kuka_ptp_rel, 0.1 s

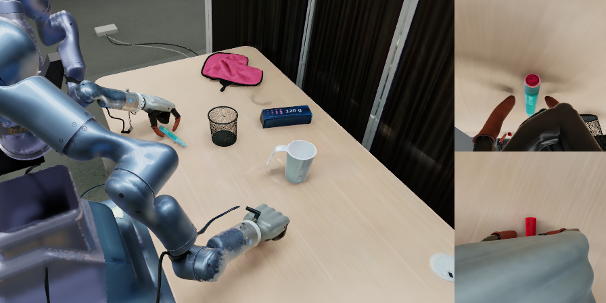R joints 35 -100 -9 -34 -95 54 24, 405 -272 14, -15 41 -90, 91 40 3, 39, tips -7 96 119, -18 128 143, -21 86 87, -36 86 75, -51 88 65. L joints -30 -116 -13 -86 30 83 46, 331 202 13, 21 -57 -79, 93 36 -1, 38, tips 27 89 118, 47 123 137, 40 78 84, 51 81 67, 66 79 55. Camera 107 -793 812, 30 69 -66, 92 -40 0

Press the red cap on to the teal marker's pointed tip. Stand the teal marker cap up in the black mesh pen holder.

R: PTP_REL {A1 -0.10, A2 -0.72, A3 -0.20, A4 1.33, A5 -0.15, A6 0.18, A7 0.69}
R: GRIP(34.8)
L: PTP_REL {A1 -0.09, A2 -0.37, A3 0.25, A4 0.81, A5 0.00, A6 -0.12, A7 -0.47}
L: GRIP(35.1)
